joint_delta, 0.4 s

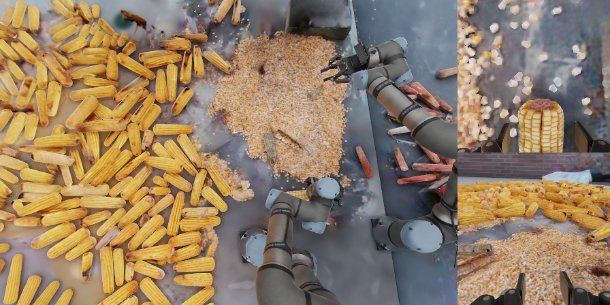R joints -80 -134 -75 -58 159 -89, 711 -63 200, -14 93 -35, 99 16 4, 42. L joints -116 -79 -148 -40 86 -296, 199 38 32, 0 -9 -100, -100 0 0, 72. Camera 124 416 1240, 25 -2 -97, -8 -100 0

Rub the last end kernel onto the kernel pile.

R500500500500500500499 L598699552243498598499
